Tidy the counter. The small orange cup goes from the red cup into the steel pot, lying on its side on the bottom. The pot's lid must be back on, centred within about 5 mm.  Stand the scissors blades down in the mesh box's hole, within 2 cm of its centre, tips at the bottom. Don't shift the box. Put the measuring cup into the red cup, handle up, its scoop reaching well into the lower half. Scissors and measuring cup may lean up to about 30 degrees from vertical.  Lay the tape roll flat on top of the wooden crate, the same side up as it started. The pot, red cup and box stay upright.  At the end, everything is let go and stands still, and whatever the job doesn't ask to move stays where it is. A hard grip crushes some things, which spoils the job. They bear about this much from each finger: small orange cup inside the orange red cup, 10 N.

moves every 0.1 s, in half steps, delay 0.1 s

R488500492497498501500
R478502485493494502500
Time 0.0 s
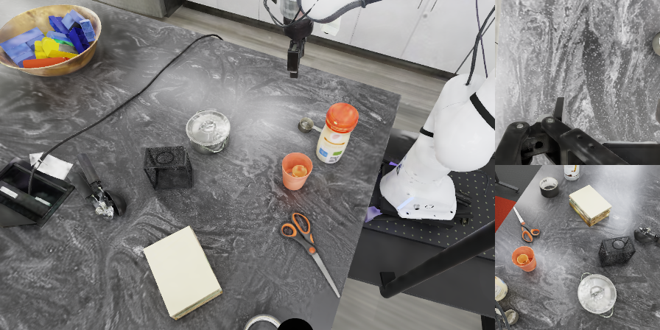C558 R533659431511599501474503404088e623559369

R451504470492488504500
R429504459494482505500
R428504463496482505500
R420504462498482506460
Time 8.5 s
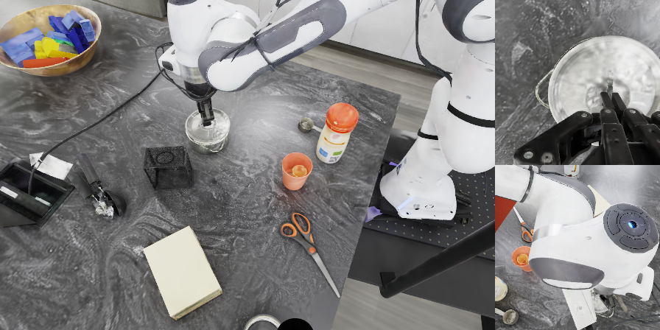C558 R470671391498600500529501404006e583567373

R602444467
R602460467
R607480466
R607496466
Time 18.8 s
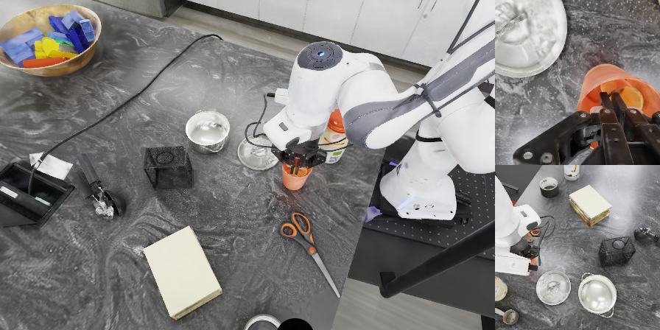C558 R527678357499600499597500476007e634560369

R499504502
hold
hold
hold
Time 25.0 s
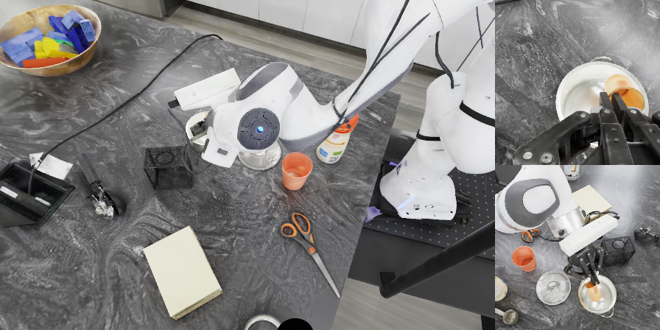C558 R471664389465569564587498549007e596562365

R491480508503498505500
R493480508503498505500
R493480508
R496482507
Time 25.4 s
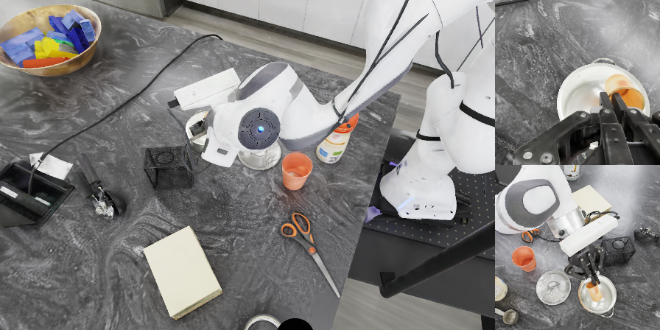C558 R470664389464568564587499550007e596562365

R497486503
R500490500
R501496498
hold
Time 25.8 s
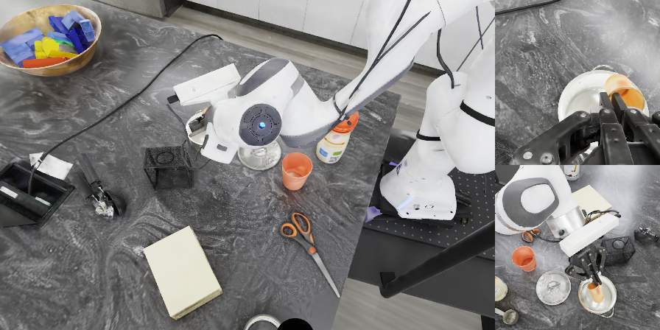C558 R469661390463567564587500550007e596561365

hold
R501504498
R501504498
hold
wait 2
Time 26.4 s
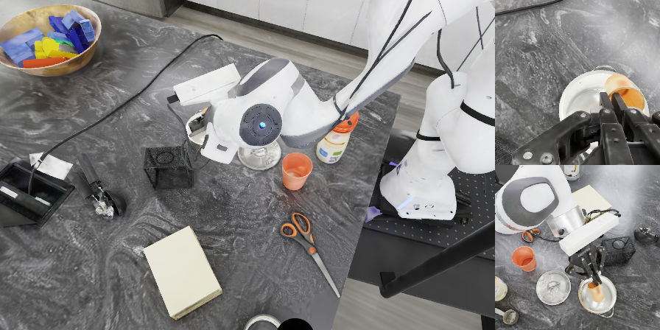C558 R469661390463567564587500550007e597561365

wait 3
R502508501
R499510502
R498522506
R496530507
R493542508
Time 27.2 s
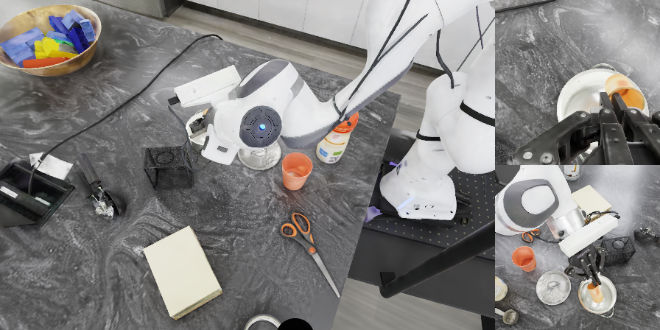C558 R470663390463567564587499550007e596562365

R491550510
R489554509
R489550509
R489538507
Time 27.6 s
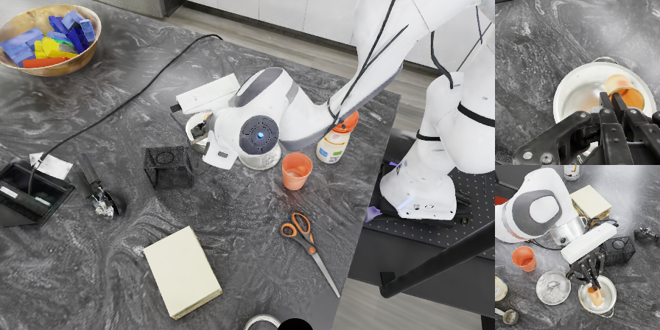C558 R469670392464567565587499550007e592563366

R490530505
R490522505
R488518505
R488514505
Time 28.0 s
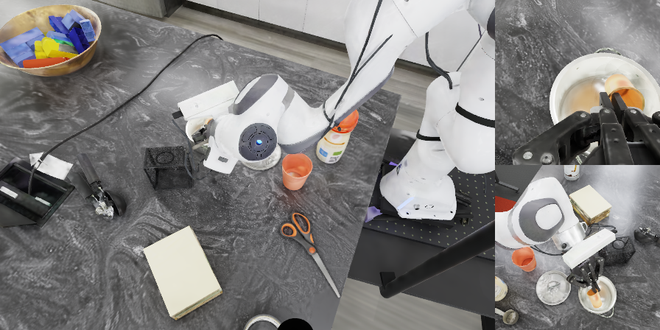C558 R469675392464567565587499550007e589564366

R489516503
R489516503
R489514503
R489510503
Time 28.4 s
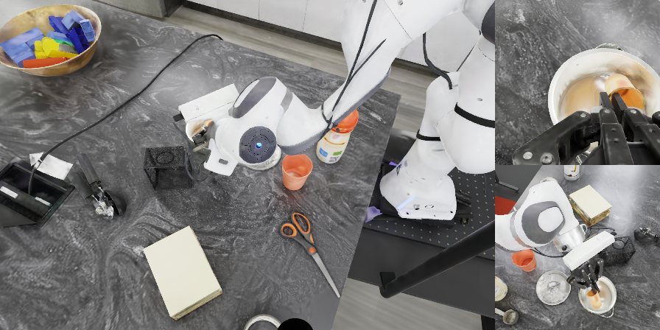C558 R469677393464567565587499550007e587565366

R489508503
R489504503
R489502503
R489500503499500502510
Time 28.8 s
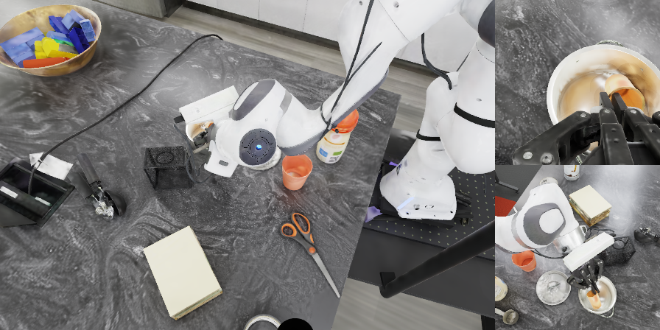C558 R469679393464567565587499550007e586565366

R489500503499500502510
R489500503499500502507
R491500501
R496500501
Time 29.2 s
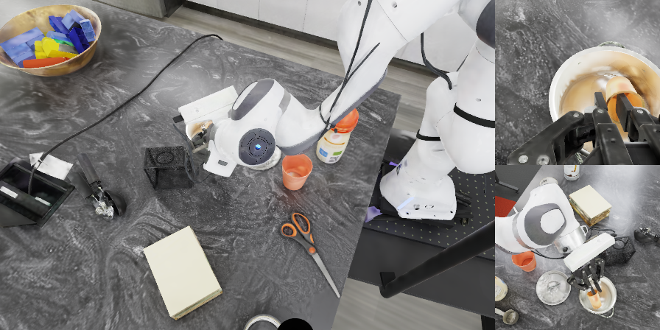C558 R469679393463567565587499550017e586565366

hold
hold
hold
hold
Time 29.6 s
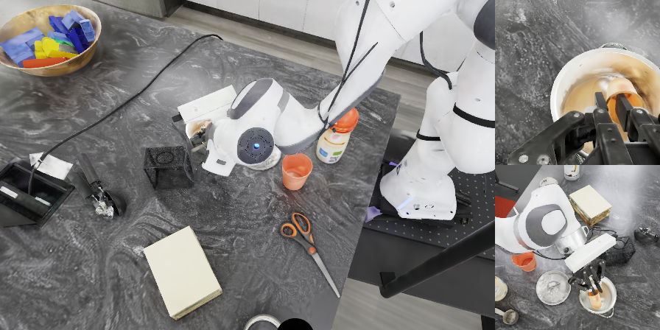C558 R468679393463567564587500550016e585565366

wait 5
R503496499
R503494497
R507486492
R510480487
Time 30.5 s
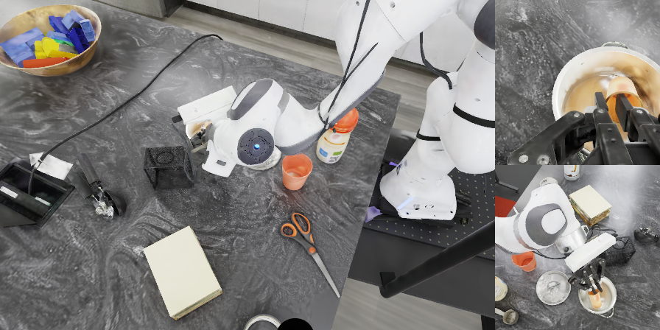C558 R468679393463567564587500550016e586565366

R514468481
R519458481
R524446482
R529440486
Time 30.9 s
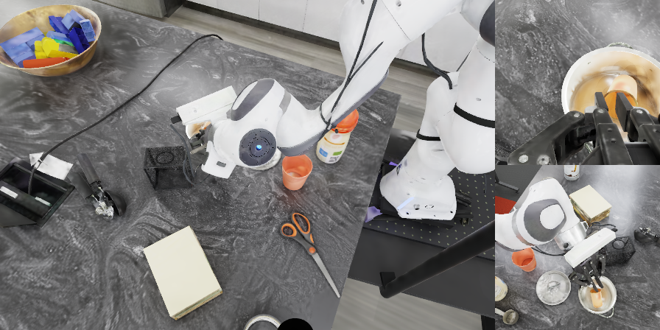C558 R467677390461567563586501551016e587565366

R534438492500508494500
R537440495499512491500
R545452497493522489500
R545464495490530486500
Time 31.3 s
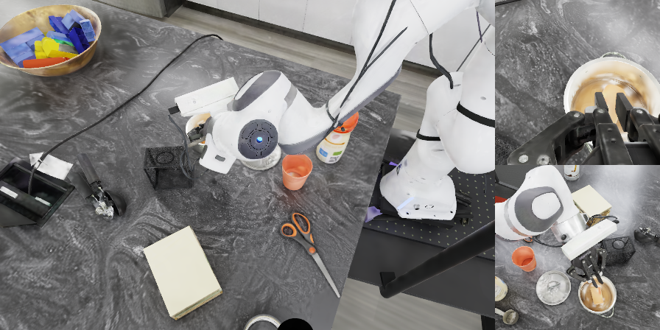C558 R469668389463568564588503547016e592563365

R549478492485538487500
R547488490481544486500
R548496488479546487500
R548500486479548487500
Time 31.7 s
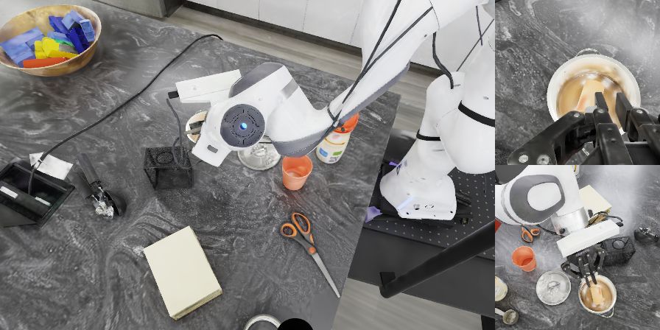C558 R475665389478574564596503529016e594562365

R545504485476548488500
R543506482476550490500
R541508483475550492500
R542508486476550495500
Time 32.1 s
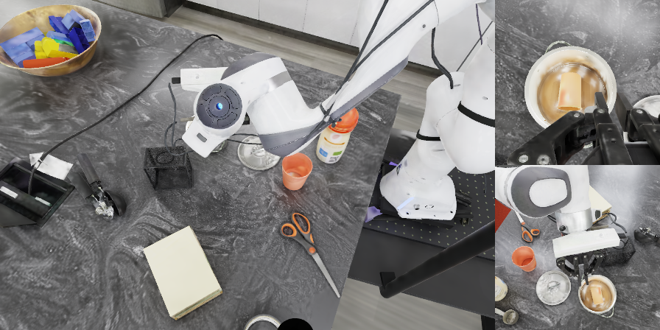C558 R481665387495581558600502506016e593563365

R542508488476552497500
R543508488475552499500
R542508486475552499500
R542508486475552500500
